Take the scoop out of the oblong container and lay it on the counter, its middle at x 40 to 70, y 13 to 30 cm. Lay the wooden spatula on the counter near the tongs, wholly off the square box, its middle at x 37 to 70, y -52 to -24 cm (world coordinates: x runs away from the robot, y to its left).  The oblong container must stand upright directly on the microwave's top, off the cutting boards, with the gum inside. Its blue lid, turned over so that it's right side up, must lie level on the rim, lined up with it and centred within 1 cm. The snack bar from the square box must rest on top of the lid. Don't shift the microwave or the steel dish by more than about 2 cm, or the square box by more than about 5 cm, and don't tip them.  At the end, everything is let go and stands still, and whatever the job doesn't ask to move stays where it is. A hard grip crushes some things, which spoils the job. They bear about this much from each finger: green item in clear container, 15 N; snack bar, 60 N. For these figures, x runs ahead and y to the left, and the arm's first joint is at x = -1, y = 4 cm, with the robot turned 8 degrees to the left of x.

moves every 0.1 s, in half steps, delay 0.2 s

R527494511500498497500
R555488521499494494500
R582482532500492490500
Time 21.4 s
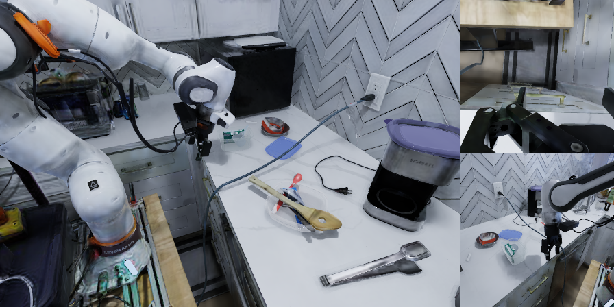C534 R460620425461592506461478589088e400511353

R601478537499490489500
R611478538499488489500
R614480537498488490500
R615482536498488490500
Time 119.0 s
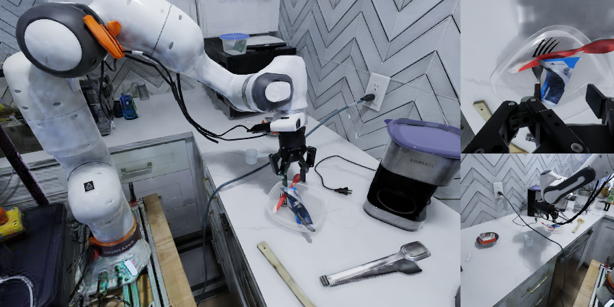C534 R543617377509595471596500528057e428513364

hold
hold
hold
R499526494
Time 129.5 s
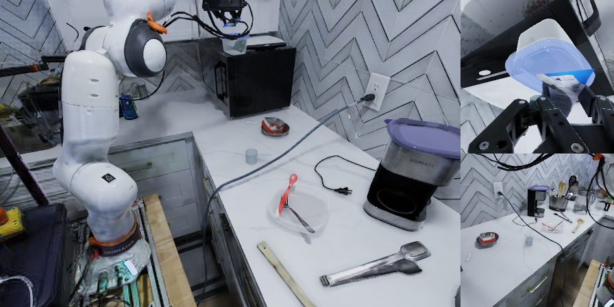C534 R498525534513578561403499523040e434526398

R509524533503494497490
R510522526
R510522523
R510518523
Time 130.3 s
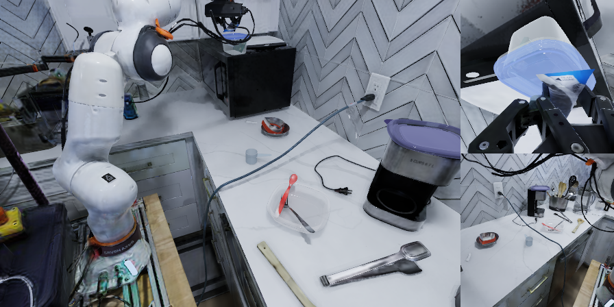C534 R497530539512578561402499520040e436528402

R510518510
R508514509
R508510509
R509510508
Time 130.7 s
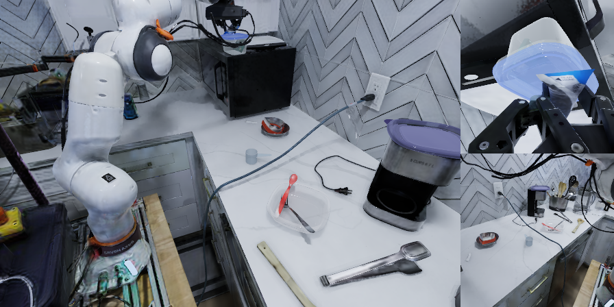C534 R497532539512578561402499520040e436528402

R509510508
R508510506
R505508504
R503502500
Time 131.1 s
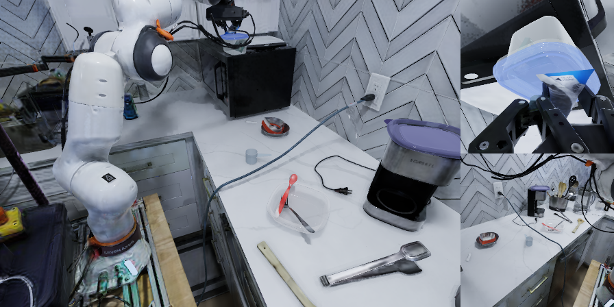C534 R498533540512577562402500519040e436528402

hold
R503498497
R501498496
hold
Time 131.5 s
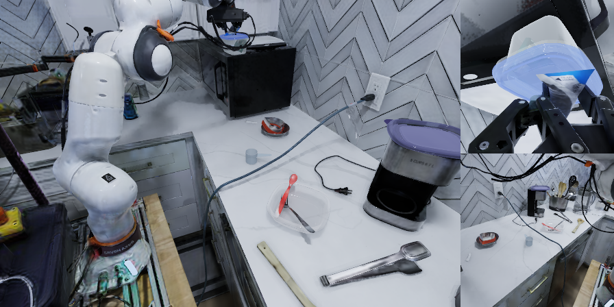C534 R498533541512577563402500519040e436528401

hold
hold
hold
hold
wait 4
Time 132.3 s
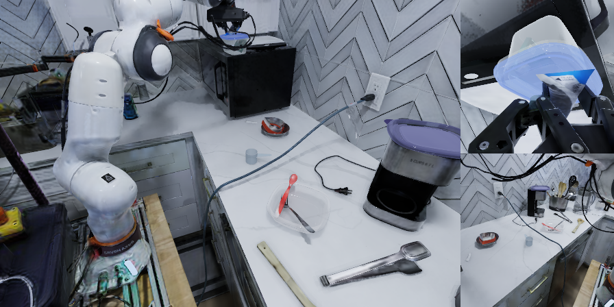C534 R498533540512577563402500519040e436528401

R500500500499498502518
R502500501502498501518
R502500501500498500518
R502500501500500500512
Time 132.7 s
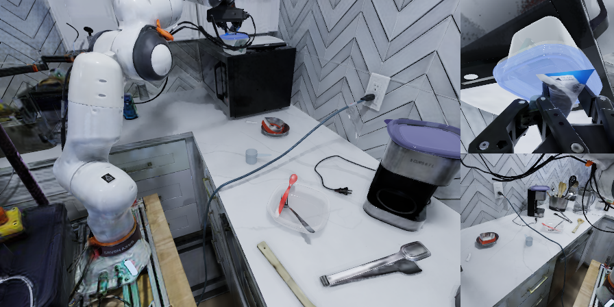C534 R498533540512577563402500519045e436528401

hold
hold
R498482490
R496464476
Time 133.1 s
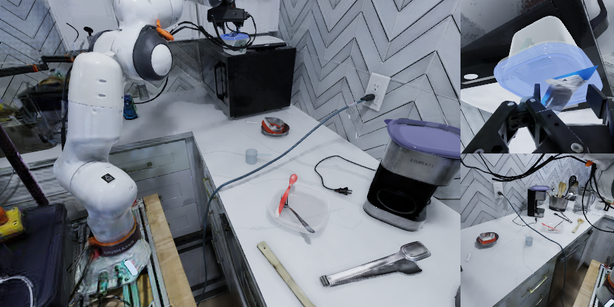C534 R498533540511577563402500519058e436527400

R494442462
R490428448
R486414435
R483404425
R483400419
